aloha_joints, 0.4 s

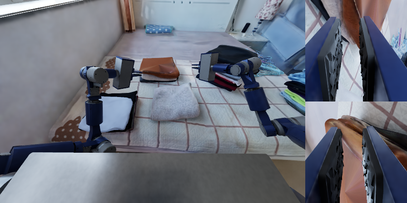R joints -45 58 69 -96 35 64 101, 754 -298 175, 87 21 -45, -44 -11 -89, 11. L joints -116 -122 111 -111 5 85 -75, 654 78 177, 71 -54 -46, 37 -27 89, 10. Torso joints 139. Base. Camera 116 0 539, 65 -1 -76, 0 -100 2
[-2.023, -2.124, 1.940, -1.934, 0.086, 1.484, -1.306, 0.12, -0.785, 1.021, 1.212, -1.678, 0.616, 1.125, 1.763, 0.13, 0.139, 0.000, 0.000, 0.000]

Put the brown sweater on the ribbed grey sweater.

[-2.050, -2.109, 1.911, -1.912, 0.080, 1.469, -1.308, 0.11, -0.759, 1.069, 1.199, -1.574, 0.599, 1.071, 1.718, 0.12, 0.139, 0.000, 0.000, 0.000]
